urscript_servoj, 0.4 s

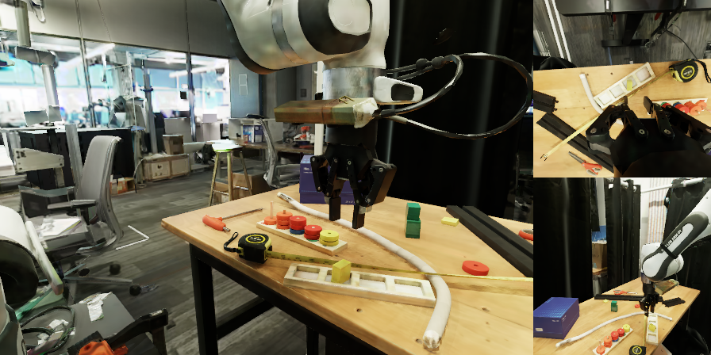R joints 7 -1 -10 -143 0 141 -2, 460 -19 107, -3 1 -100, 0 100 1, 37. Camera 78 -301 271, 61 76 -21, 78 -63 -2
servoj([0.1256, -0.0240, -0.1664, -2.4940, -0.0086, 2.4552, -0.0424])
rq_move(143)

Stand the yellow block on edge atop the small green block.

servoj([0.1165, -0.0168, -0.1698, -2.5737, -0.0258, 2.5739, -0.0717])
rq_move(142)
